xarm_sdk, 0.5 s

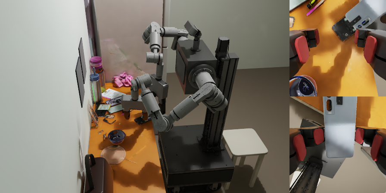R 251 -13 44, 6 -1 -100, 45 -89 4, 59. L 400 69 74, -5 -45 -89, -98 20 -5, 106. Camera 493 1561 1273, -8 -82 -56, -99 10 0
right.set_servo_cartesian([250.7, -13.5, 44.0, 177.8, -2.8, 26.6])
right.set_gripper_position(472)
left.set_servo_cartesian([399.5, 69.3, 74.2, -177.0, -27.1, -103.1])
left.set_gripper_position(850)

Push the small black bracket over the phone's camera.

right.set_servo_cartesian([250.3, -12.4, 38.2, 178.0, -2.3, 27.1])
right.set_gripper_position(384)
left.set_servo_cartesian([399.5, 69.3, 74.2, -177.1, -27.0, -103.2])
left.set_gripper_position(848)
